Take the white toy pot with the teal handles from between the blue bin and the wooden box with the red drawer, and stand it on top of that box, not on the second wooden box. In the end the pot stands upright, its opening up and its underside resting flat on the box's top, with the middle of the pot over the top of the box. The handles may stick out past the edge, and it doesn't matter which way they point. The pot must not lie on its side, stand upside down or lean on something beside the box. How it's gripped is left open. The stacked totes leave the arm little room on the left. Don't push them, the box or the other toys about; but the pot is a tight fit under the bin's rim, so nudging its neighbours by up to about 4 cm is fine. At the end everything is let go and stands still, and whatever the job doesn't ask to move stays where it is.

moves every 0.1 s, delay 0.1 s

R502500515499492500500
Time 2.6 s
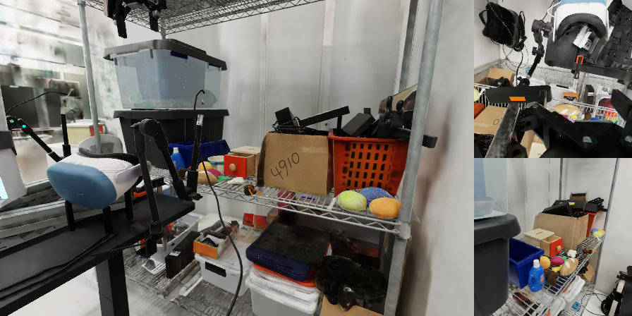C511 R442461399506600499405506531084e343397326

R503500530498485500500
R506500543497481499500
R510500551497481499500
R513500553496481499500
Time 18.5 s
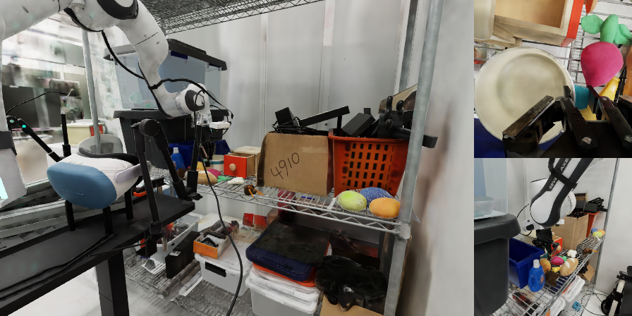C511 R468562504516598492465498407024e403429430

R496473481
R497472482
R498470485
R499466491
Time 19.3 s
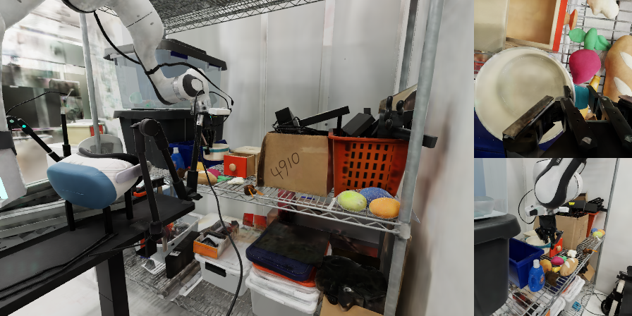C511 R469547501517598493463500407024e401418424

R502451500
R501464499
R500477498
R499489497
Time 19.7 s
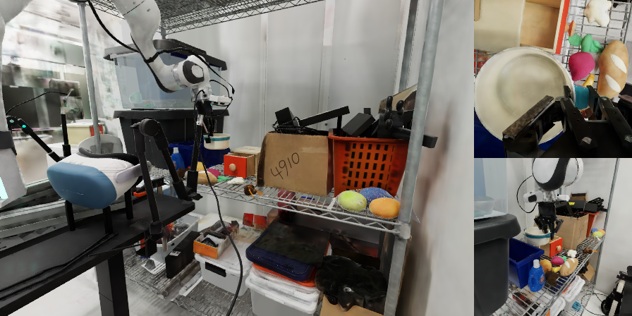C511 R470534502517598493463500407024e399413421

R499496497
R499497497
R499497497
R499497498
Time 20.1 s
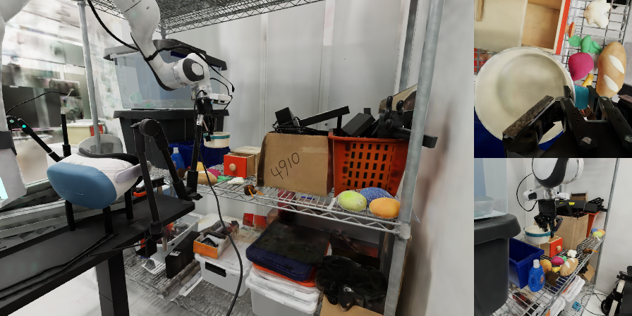C511 R470534502517598493465499406024e399412420

R498497498
R497498499
R496498500
R497499500
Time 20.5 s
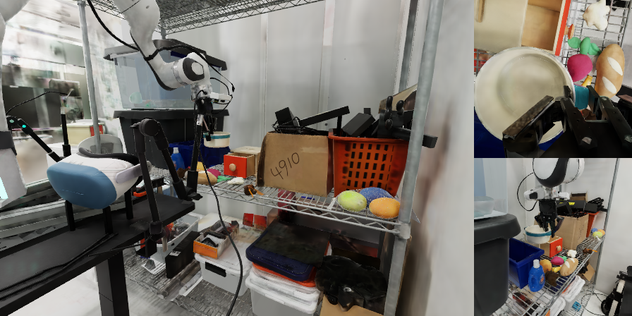C511 R470534501517598493466499406024e399412420

R498500501
hold
hold
hold
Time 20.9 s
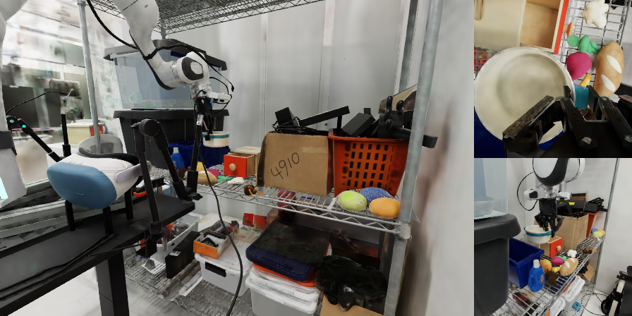C511 R469533501516598493465499406024e398411420

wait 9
R513500502
R526500505501500499490
R540499507
R551501510
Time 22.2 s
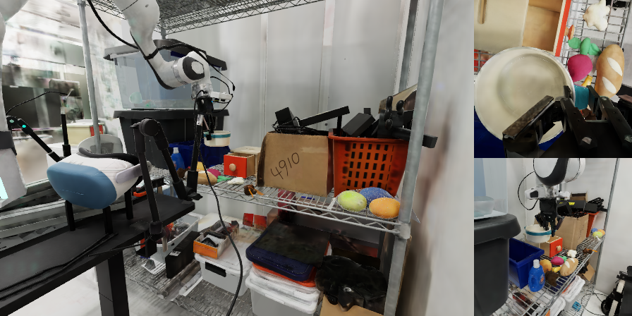C511 R473532501517598494466501406024e400413420

R546503511501501500490
R547505512
R546506513500501501490
R540505514
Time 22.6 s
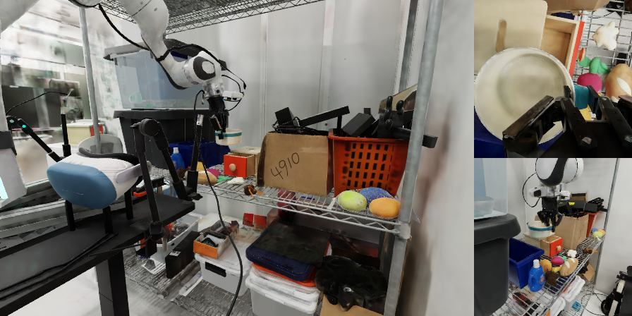C511 R485532502519598496465503406024e404417421

R542506514
R545507514
R540508514
R539511513
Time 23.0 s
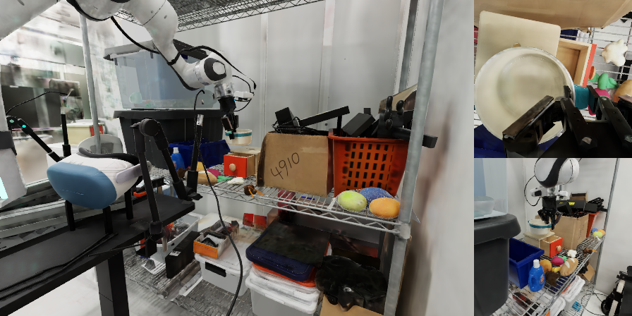C511 R497532504519598496465503406024e410425423

R537514513
R530517512
R524519511
R515519509
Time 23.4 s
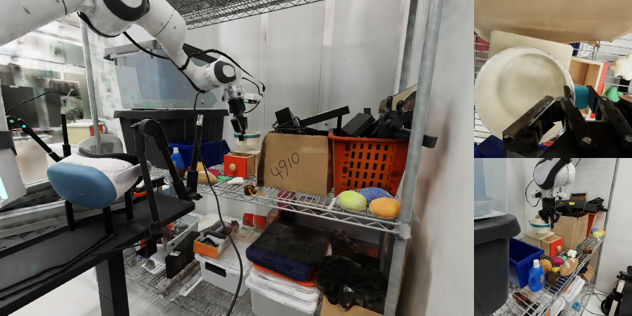C511 R507534506519598496465503406024e415435425

R509517507
R505513505
R502509503
R501506502
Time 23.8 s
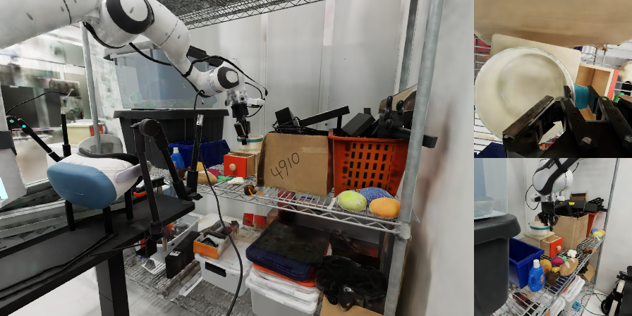C511 R509539508519598496466503406024e417441426

R501505501
R501505500500501502519
R500504500500501502519
R500502500500501502519
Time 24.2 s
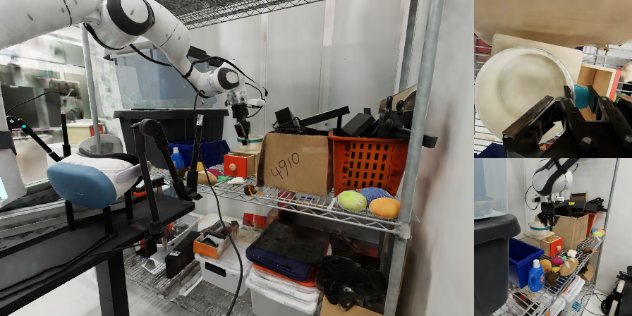C511 R510539508520598496466503406028e417442426

R500500500500501502510
R500489500500501502506
R500479499500501502505
R499463496500501503519
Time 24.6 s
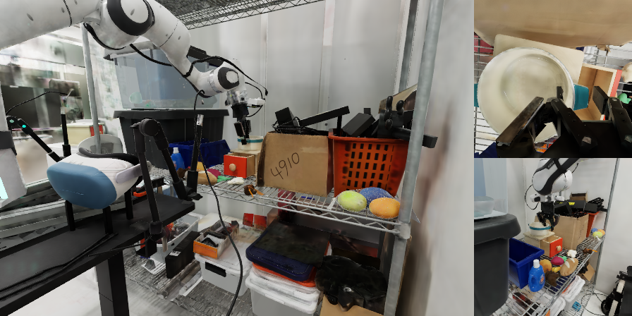C511 R510538509520598497466504406046e417442426

R496450492499501503515
R493441486499501503532
R490437482499501503523
R486441475498501504522
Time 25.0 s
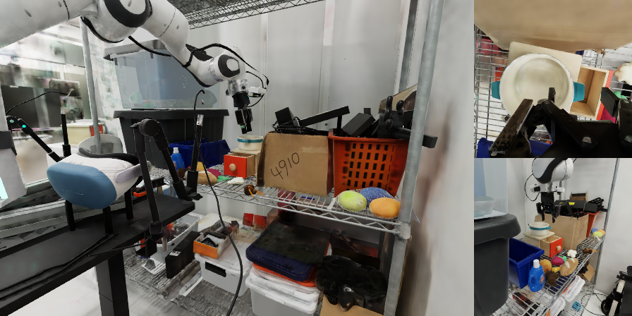C511 R511524509521598498466505406066e416436424

R483446469498501504515
R484465472497501504506
R485482478497500504500
R487496484497500503500
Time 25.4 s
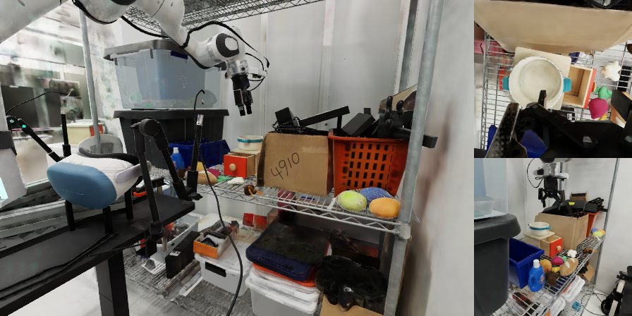C511 R510507504520598498465505406085e414425420

R490504488498500503500
R492505490498501502500
R494503492
R497500494
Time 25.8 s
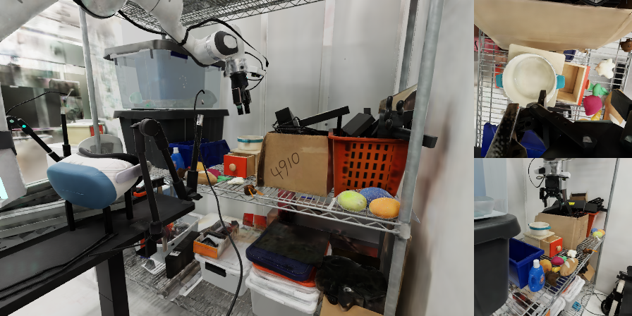C511 R508509503518598497465504406085e413423419

R499497496
R501497497
R501498498
hold
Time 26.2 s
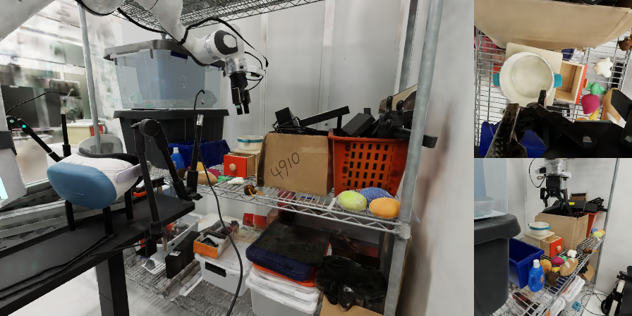C511 R507508501518598497466503406085e413422418

hold
hold
hold
hold
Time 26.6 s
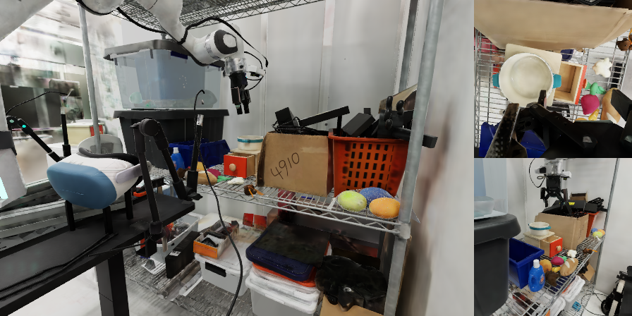C511 R507508501518598496465503406085e413421418

hold
hold
hold
hold
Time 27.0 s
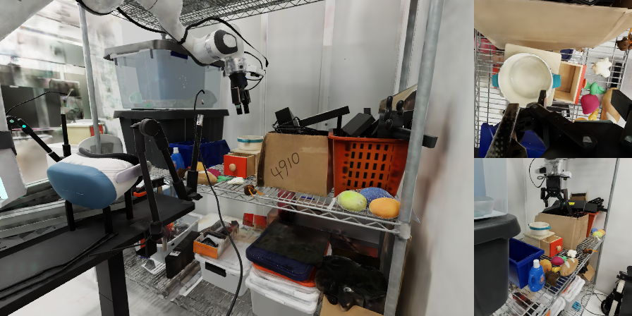C511 R507508501518598496465503407085e413421418

hold
hold
hold
hold
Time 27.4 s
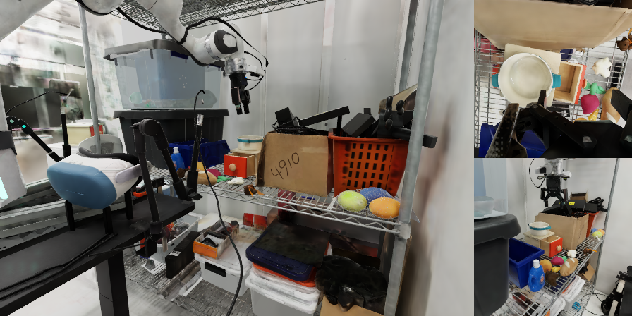C511 R507508501518598496465503407085e413421418

hold
hold
hold
hold
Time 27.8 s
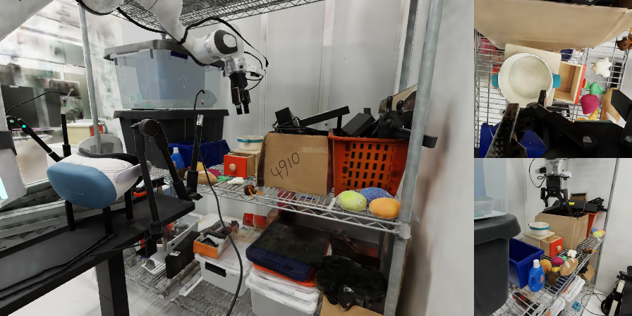C511 R507508501518598496465503407085e413421418

done
